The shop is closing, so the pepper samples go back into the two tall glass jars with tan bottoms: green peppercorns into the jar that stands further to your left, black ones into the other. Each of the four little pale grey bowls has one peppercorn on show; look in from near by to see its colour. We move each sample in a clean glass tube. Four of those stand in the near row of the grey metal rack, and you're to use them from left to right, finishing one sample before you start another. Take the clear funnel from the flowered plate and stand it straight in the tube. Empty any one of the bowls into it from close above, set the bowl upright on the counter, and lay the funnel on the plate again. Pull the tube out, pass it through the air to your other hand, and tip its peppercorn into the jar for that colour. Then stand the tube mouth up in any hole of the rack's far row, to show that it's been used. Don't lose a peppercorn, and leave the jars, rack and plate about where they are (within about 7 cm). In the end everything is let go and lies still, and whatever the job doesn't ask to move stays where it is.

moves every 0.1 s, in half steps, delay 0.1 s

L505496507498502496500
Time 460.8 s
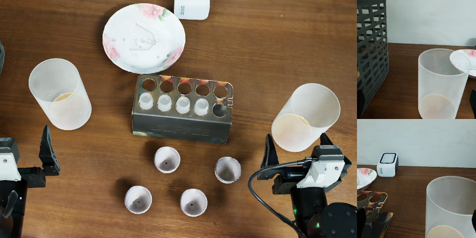C567 R561667312495509599600504504099 L436666314496510599600500504100

L508492513495502491500
L521480538485506480500
L535456556482510470500
L551426586472512457495
L562414607469510446495
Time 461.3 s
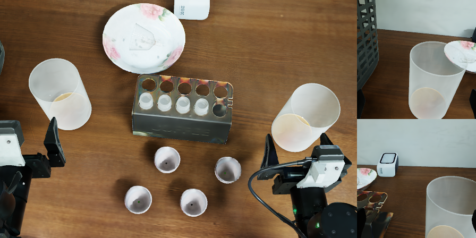C567 R561667312495509599600504504099 L440668320501525597600492501099

L571414628462506436495
L580424635457502431500
L587436642452494426500
L591446645448488424500
L591464645444476423494
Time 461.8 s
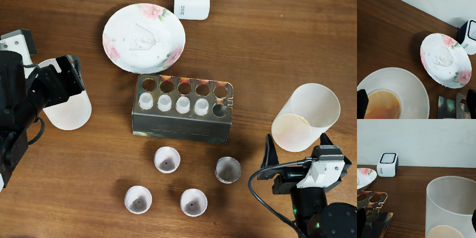C567 R561667312495509599600504504099 L452661346515559580590459513094

L593486643437468421494
L592520631431458422494
L589544624428450425500
L582572600427444431500
L576588585430442439500
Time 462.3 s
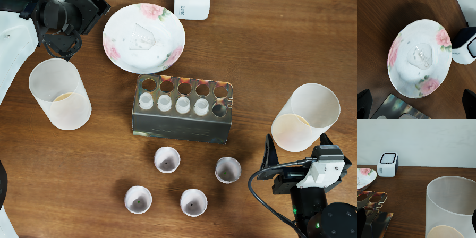C567 R561667312495509599600504504099 L467670372529584547559446560085

L562586557439448449500
L552578544450454460500
L538550527468468472495
L529526522481480480495
L522504513490490487500
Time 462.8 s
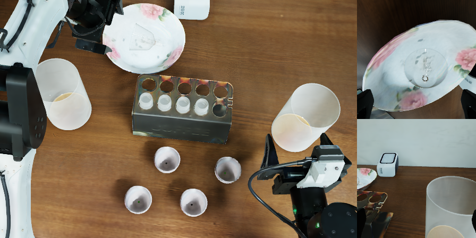C567 R561667312495509599600504504099 L474690381539589523525466590082

L518492512499494490500
L515492510501498492500
L513494508501498494500
L513494508
L511494509
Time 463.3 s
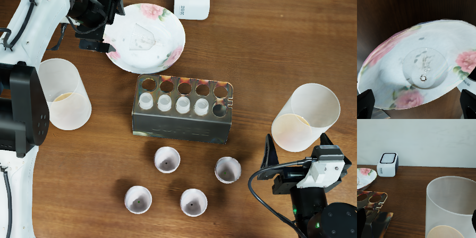C567 R561667312495509599600504504099 L475690381540589522521468592081

L511494509
L509498507
L506502503
L504504501
hold
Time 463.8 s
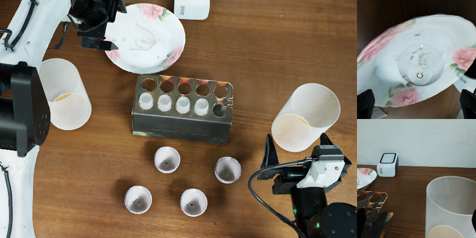C567 R561667312495509599600504504099 L477689382542588523520467592081

hold
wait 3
L504504503
L509510505
L519526510
L528542513
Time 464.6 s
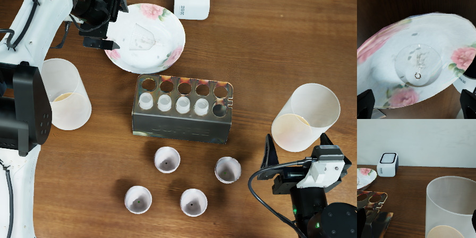C567 R561667312495509599600504504099 L478690383542587523520466592081

L534556514
L534562514
L526556513
L518546512
L505528509
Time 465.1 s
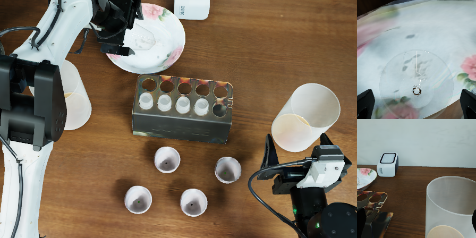C567 R561667312495509599600504504099 L486701386544587522521466592081

L499516506
L495506505
L493504505
L492504503
L492504503
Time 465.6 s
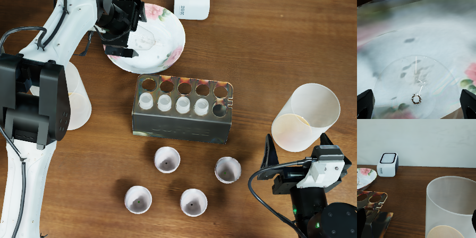C567 R561667312495509599600504504099 L487703387544587522520466592081

L490506501
L492506501
L492506501
L494504501
L496504501
hold
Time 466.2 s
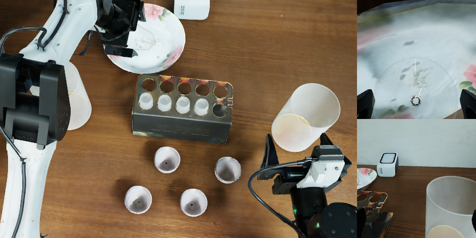C567 R561667312495509599600504504099 L487704387543587523520466592081

hold
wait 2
L500498500500502500495
L500498500500502500495
L500500498500502500492
L500500498500500500492
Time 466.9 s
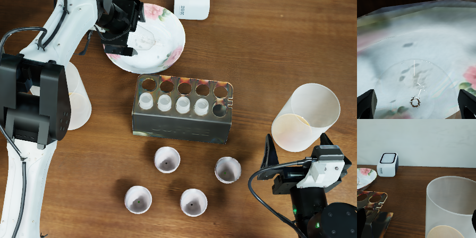C567 R561667312495509599600504504099 L486704387542588523520466592075

L500500498500500500492
L499502496498500500492
L500502498498500500492
L500500498500500500494
L500500498500500500495
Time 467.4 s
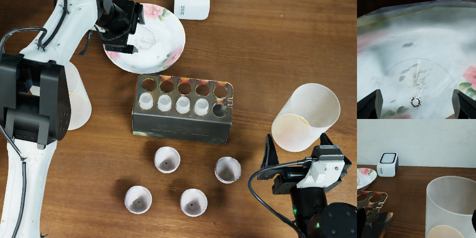C567 R561667312495509599600504504099 L486704387542588523520466592065

L500502498500500500495
L500492498502502500506
L500484498502506502500
L501458490513518504500
L502432486527532509500
L505400461546556516500
L509364444565576520500
L512340424582592528500
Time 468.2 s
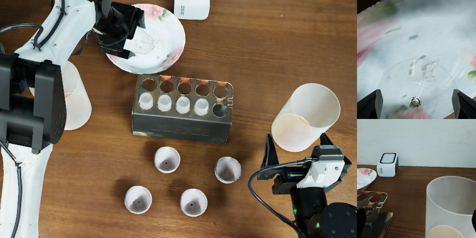C567 R561667312495509599600504504099 L486701382542588524536460584065

L515334409593602532500
L512356394596606540500
L511378386596606544500
L509402382595604550500
L509414384598600554500
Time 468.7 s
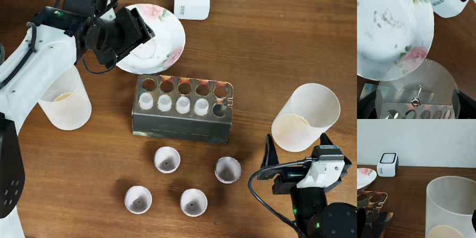C567 R561667312495509599600504504099 L490674363549576543578440517065

L510430392600596554500
L509444396600590554500
L505476413589576551500
L503498427579564546500
L500518452557546535500
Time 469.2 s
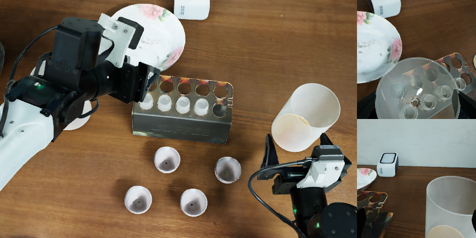C567 R561667312495509599600504504099 L492664343557561555579477444065

L498526468540530525500
L498514482524518515500
L498504486515510508500
L501490492512506502500
L501486492510504501500
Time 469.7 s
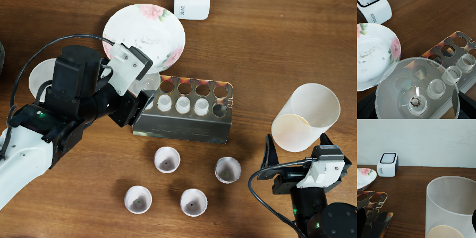C567 R561667312495509599600504504099 L492670338558559557571498430065

L499486492508504499500
L499486492508504499500
L499486492508504499500
L499486492508502499500
L501486494506502499500
L501490496
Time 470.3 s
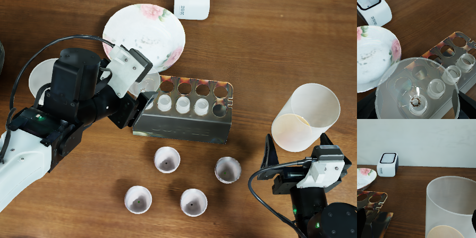C567 R561667312495509599600504504099 L492669338558557558571500429065

L502496498
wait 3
L500502498498500498500
L500506498496502497500
L502514498491502495500
L502522498487500496500
L502530500486500498500
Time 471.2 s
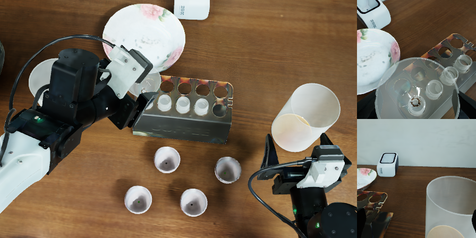C567 R561667312495509599600504504099 L492668337559556557570500428065

L501536504486500498500
L501540504484498500500
L502536504486498500500
L503532506488498498500
L501532508488498500500
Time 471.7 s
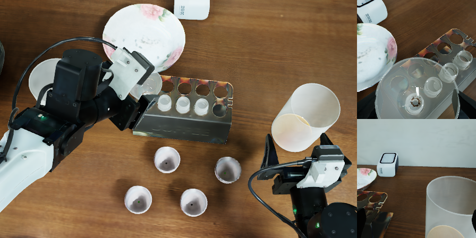C567 R561667312495509599600504504099 L493671337559559555569498428065

L501532508490498499500
L501526508490498497500
L501522508492498497500
L501520506492498497500
L501518504492498497500
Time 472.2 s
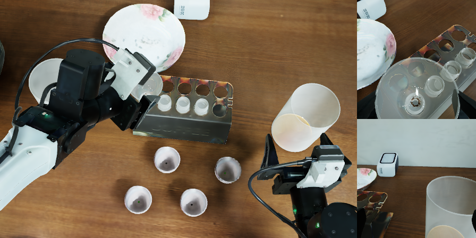C567 R561667312495509599600504504099 L493674338559560554569497428065

L501518504492498497500
L499518504492498497500
L500514502494498499500
L500506502
hold
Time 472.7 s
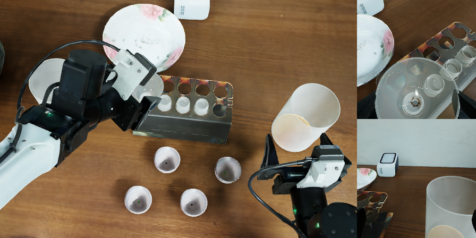C567 R561667312495509599600504504099 L493676338559561552569495428065

hold
hold
hold
hold
L500498502500500500525
L500498502500500500525
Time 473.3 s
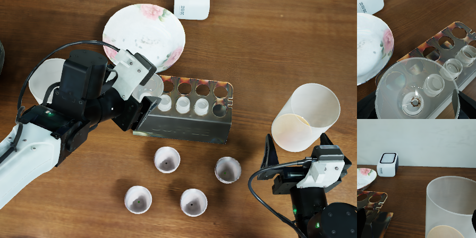C567 R561667312495509599600504504099 L493676338559562552569494428071

L500498502500500500513
hold
L500496502
L500496502
L499476506504500498500
L499456510508500497500
L488438498506496497500
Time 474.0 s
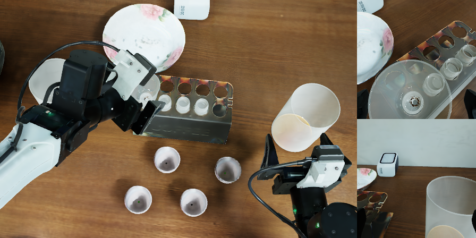C567 R561667312495509599600504504099 L493677338559562552570494428089

L480422482506492499500
L475424451504488503500
L475434431503482506500
L490480405498482512500
L505532384490486519500
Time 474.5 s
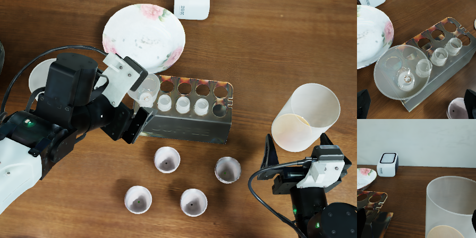C567 R561667312495509599600504504099 L490667328555565552573493432089

L515592385485488524500
L519618401485488528500
L518612433491488525500
L515596458497488523500
L502572482498488518500
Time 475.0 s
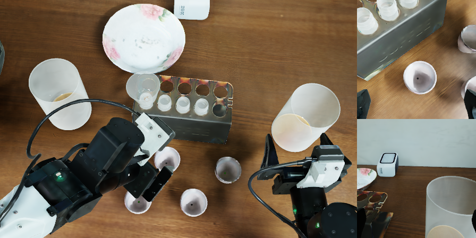C567 R561667312495509599600504504099 L498683306548576544571495430089

L495550491500490514500
L490526499503490510500
L490516497503494508500
L488514498503494506500
L488512498503496506500
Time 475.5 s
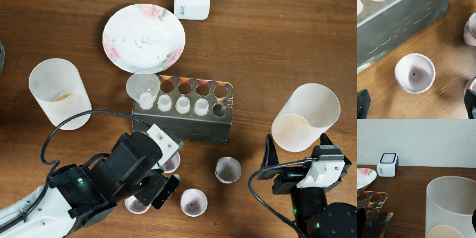C567 R561667312495509599600504504099 L500689304543579544574498432089

L487512496503496506500
L487514496503498508500
L492510497503498506500
L494504501
L498500500
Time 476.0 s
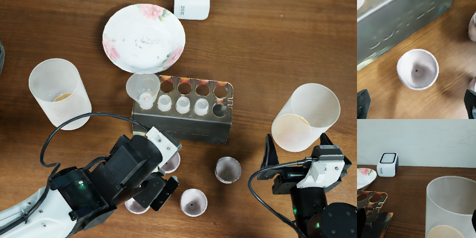C567 R561667312495509599600504504099 L498691304540580545574500433089

hold
hold
hold
hold
L504506501
L506514503
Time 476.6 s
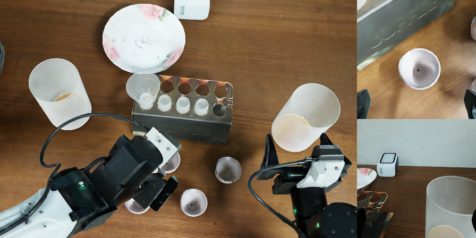C567 R561667312495509599600504504099 L498691304539580546575501434089

L511532509
L513552510
L518564516
L518568518495500505500
L514560516497500504500
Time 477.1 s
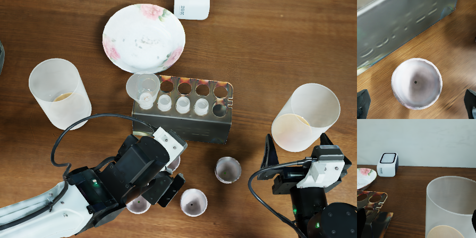C567 R561667312495509599600504504099 L502698307541578547575501434089

L510550513
L505530509
L499520506
L499510504498502502480
L499506504498502500480
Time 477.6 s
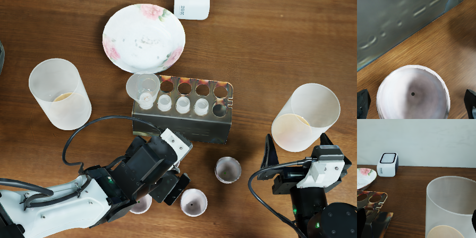C567 R561667312495509599600504504099 L505705309540579546575501434084

L498504502498502500490
L500504502
L500504502
L500504502
hold
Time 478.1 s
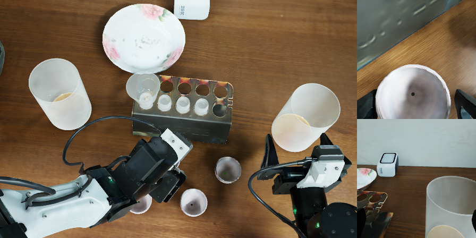C567 R561667312495509599600504504099 L504706309539580546575501434070

hold
hold
hold
hold
L502498500500500500495
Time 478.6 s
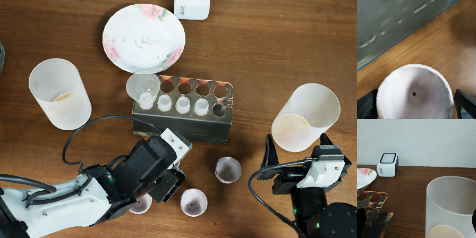C567 R561667312495509599600504504099 L504706309539580545574501433070

L502498502502500500495
L502498502502498500492
L502498502500498500492
L500500500500500500492
L502498500500500500492
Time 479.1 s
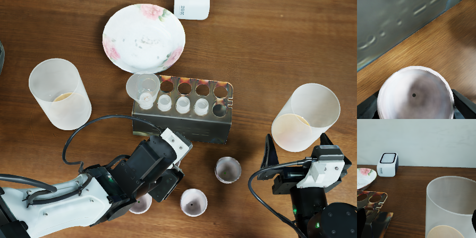C567 R561667312495509599600504504099 L504706309540580545574501433058

L502498500500500500492
L500498500500500500494
L502498500500500500495
L502498500500500500495
L509480509504498498506
L518458518507498495500
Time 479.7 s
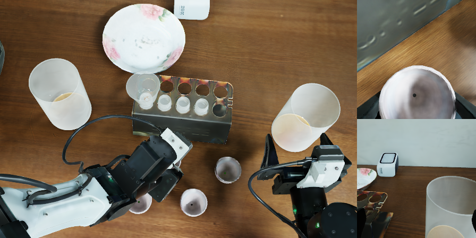C567 R561667312495509599600504504099 L504706309540580545574501433055

L512430519512496498500
L507404519517494504500
L495366523530490514500
L486342530541486523500
L470326546555478533500
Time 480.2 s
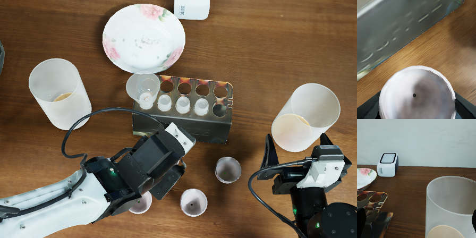C567 R561667312495509599600504504099 L503696309530583547574510434055

L455320560564472544500
L442326580574462555500
L432330596581454562500
L424360613579446568500
L419386619576440573500
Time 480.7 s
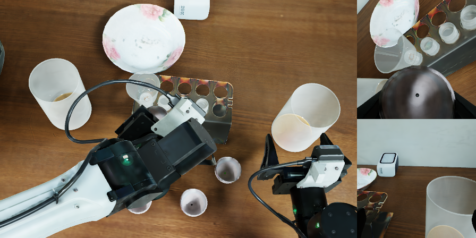C567 R561667312495509599600504504099 L496667320495566575572555457055

L426422610560448575500
L428442600546454575500
L448462569520478578500
L467474545498496581500
L484478520475514590500
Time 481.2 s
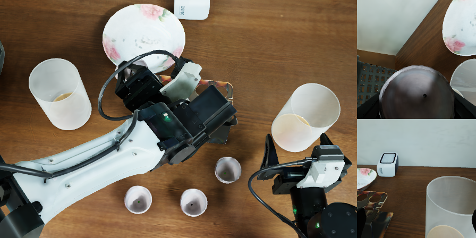C567 R561667312495509599600504504099 L486661339454533582544589489055

L495482511462522598500
L501486506455526603500
L502492504449528605500
L504494501447528608500
L506494501445530608500
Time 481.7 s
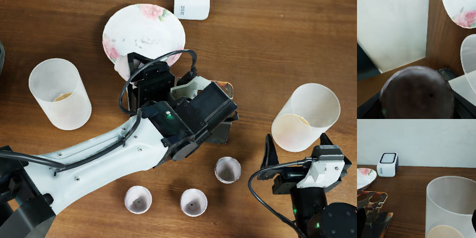C567 R561667312495509599600504504099 L486660342451528583487591462055

L508492501447530608500
L510490501447530608500
L512488498447530606500
L514488498447530606500
L514484500454528595500
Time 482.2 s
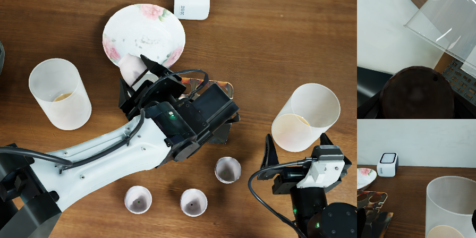C567 R561667312495509599600504504099 L487662342451528583432547444055

L512482500461526586500
L508482501472518564500
L506482499484512546500
L506484499493506527500
L504484499500502516500
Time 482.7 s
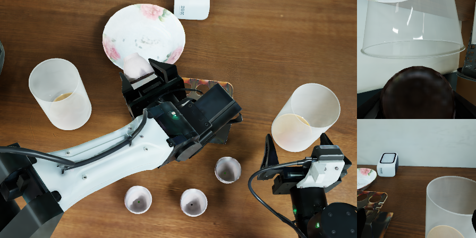C567 R561667312495509599600504504099 L488661342452528583414501449055

L504484499503500510500
L504482499505500507500
L504484499505500505500
L504486499505500505500
L502488500
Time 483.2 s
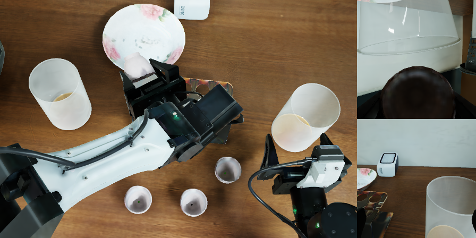C567 R561667312495509599600504504099 L489660342451526583413496450055

L500494500
L500498502
hold
hold
hold
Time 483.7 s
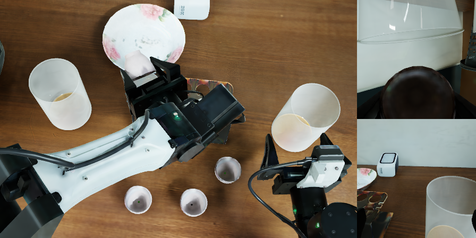C567 R561667312495509599600504504099 L489659342451524584413496450055

L503502496501500490500
L507500489501502480500
L515498474502502455500
L521494461503504433500
L531488446503502399500
L534484433502498377500
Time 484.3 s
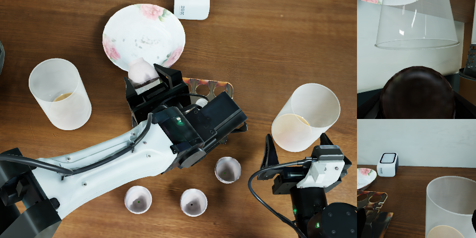C567 R561667312495509599600504504099 L491660338456531584413509452055

L534506423494488362500
L534536417484482357500
L534568417471474356500
L534582417461466358500
L534592421454458359500
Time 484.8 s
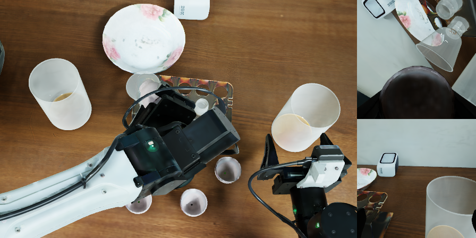C567 R561667312495509599600504504099 L498660326486556582450567446055

L534598421446452362500
L531612425439444369500
L525620430431440374500
L517626441429436386500
L509626448426436395500
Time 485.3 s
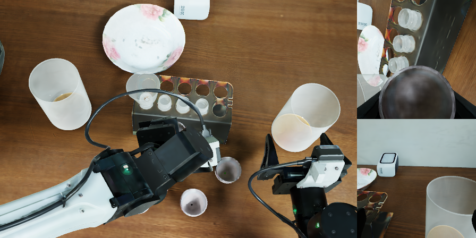C567 R561667312495509599600504504099 L504679315519574565527560425055

L505614457432442412500
L499612462436452430500
L496602466447466452500
L490590471457476467500
L491568475469486480500
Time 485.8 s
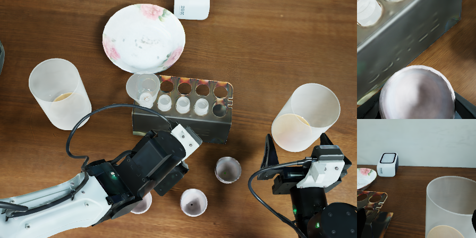C567 R561667312495509599600504504099 L506698312536577553570514430055

L489554477478492487500
L489538477483496492500
L487530479485498496500
L488524481485500496500
L488522481487500496500
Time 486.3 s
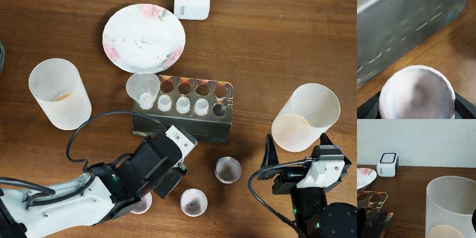C567 R561667312495509599600504504099 L506703312538578550574506433055

L488520481488500498500
L488520481488500498500
L492514485490500497500
L494510489494500499500
L497504492
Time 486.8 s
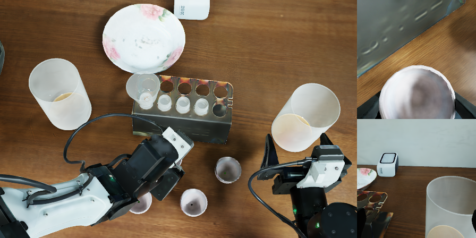C567 R561667312495509599600504504099 L505705310539579547574502433055

L498502496
hold
hold
L500498500500500500523
L500498500500500500523
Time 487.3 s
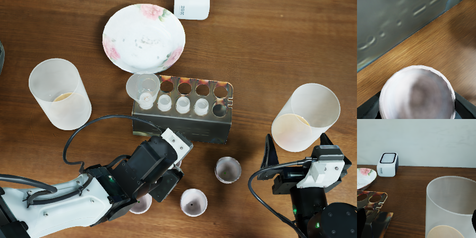C567 R561667312495509599600504504099 L505706309539580546574502433060

L500498500500500500512
hold
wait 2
L511476509503500496500
L520454518507500491500
L514426516509498489500
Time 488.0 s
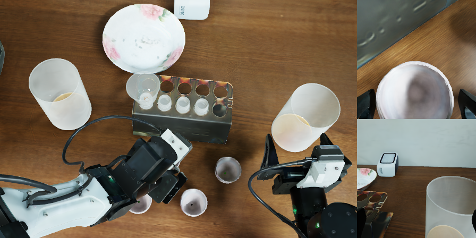C567 R561667312495509599600504504099 L504706309539581545574502433077

L510402515511498489500
L493376521514492484505
L478362529518486482505
L458358552522478481506
L446360569526472481500
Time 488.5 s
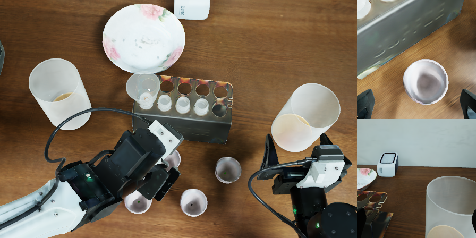C567 R561667312495509599600504504099 L499690309539578549577501437082

L449380589526470483507
L454400599525470487505
L476434598521478491505
L494458594519484493500
L510486579514492498500
